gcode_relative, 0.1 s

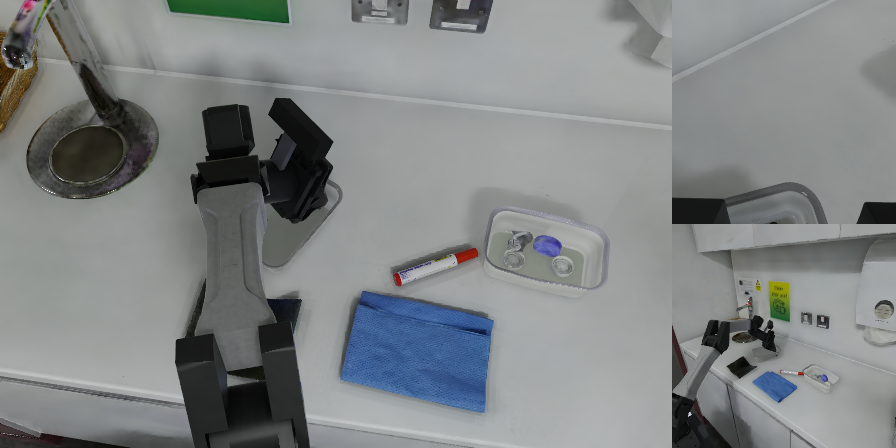R 586 131 59, 63 -53 -57, -63 -77 1, 26. Camera 152 6 750, 49 11 -86, 21 -98 0

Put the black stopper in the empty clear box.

G91 G1 X2.1 Y-0.1 Z-6.9 A0.1 B-0.2 C0.1 S25.8
